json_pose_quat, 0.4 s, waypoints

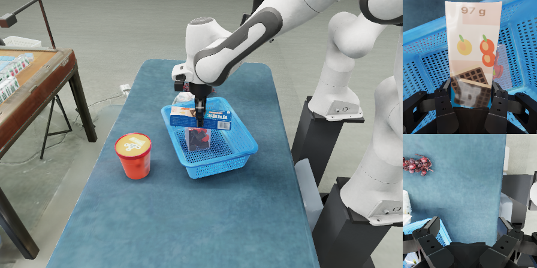R 330 -244 309, 1 1 -100, -100 -2 -1, 85. L 529 52 150, 0 1 -100, 3 -100 -1, 50. Camera 474 871 765, 5 -76 -64, -100 -7 1
{"right": {"position": [0.330, -0.244, 0.309], "rotation": [0.007, -0.713, 0.702, 0.002], "gripper": 0.085}, "left": {"position": [0.529, 0.052, 0.150], "rotation": [0.004, -1.000, -0.017, 0.001], "gripper": 0.050}}

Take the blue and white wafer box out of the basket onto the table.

{"left": {"position": [0.500, 0.223, 0.171], "rotation": [-0.001, -1.000, -0.012, 0.026], "gripper": 0.015}}
